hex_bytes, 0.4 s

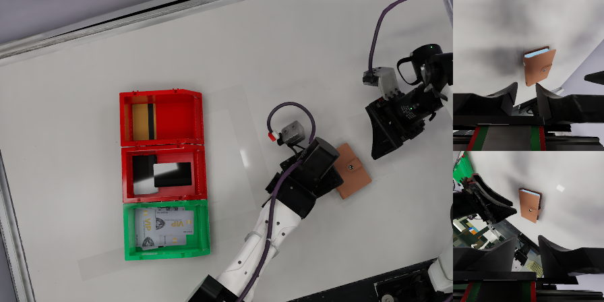R 326 1043 120, -48 81 -33, 69 58 42, 50. L 223 1113 51, 41 88 25, 76 -48 45, 44. Camera 1162, 0 99 11, 100 0 0

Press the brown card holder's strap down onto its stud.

80D8098027F980D7F76B47F27ED7428387FC8086B5
